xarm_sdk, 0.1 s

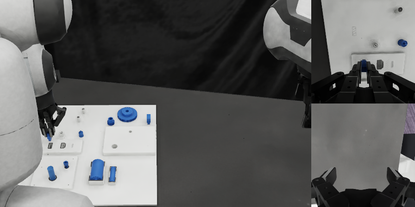R 335 -253 315, 2 -2 -100, -100 1 -2, 85. L 454 382 66, -3 -4 -100, 9 -100 3, 9. Camera -340 -7 908, 74 8 -67, 10 -99 0
right.set_servo_cartesian([335.2, -253.3, 315.1, -178.6, -1.0, -90.3])
right.set_gripper_position(850)
left.set_servo_cartesian([454.4, 382.4, 65.7, 178.0, 1.8, 5.1])
left.set_gripper_position(90)

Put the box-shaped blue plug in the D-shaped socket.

left.set_servo_cartesian([444.4, 381.5, 64.9, 179.1, 1.8, 6.1])
left.set_gripper_position(2)
